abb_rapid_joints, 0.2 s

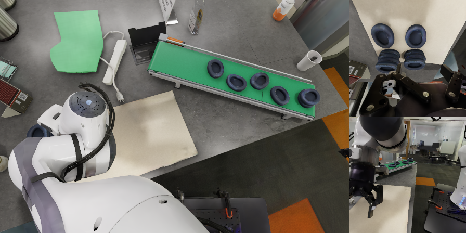R joints 33 15 15 -120 39 143 -93, 382 506 165, -15 46 -87, -95 -31 0, 88. Camera 291 202 818, 32 -9 -94, -1 -100 9
MoveAbsJ [32.8,15.0,14.5,-120.1,38.7,143.2,-92.6], vmax, fine, tool0;
g_MoveTo 87.7;

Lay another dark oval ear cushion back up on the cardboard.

MoveAbsJ [33.2,14.8,14.3,-120.6,36.5,143.1,-91.2], vmax, fine, tool0;
g_MoveTo 88.4;
